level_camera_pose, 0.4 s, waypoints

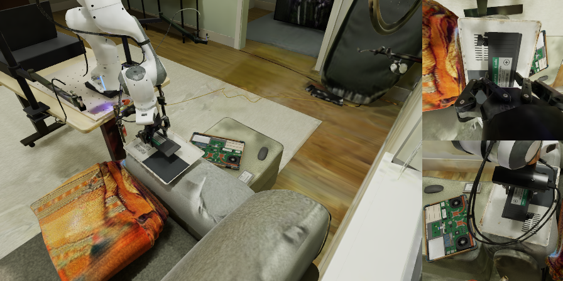R -229 758 849, 8 99 7, 69 -11 72, 75. Camera 1056, 0 67 75, 100 0 0
R443690462508599507569489572075

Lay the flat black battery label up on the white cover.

R445695458510599507569488572034
